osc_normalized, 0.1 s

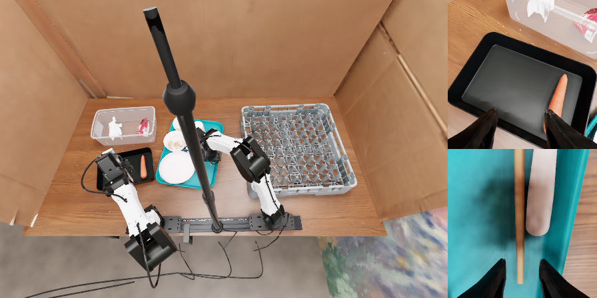R 320 15 31, 12 -1 -99, -10 -99 0, 26. L 218 407 175, 57 41 -71, 58 -81 0, 42. Camera -158 -20 1018, 48 -3 -88, -3 -100 1

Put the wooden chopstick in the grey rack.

[0.003, 0.006, -0.051, 0.007, -0.008, 0.001, 0.46, 0.000, 0.000, 0.000, 0.000, 0.000, 0.000, 0.10]
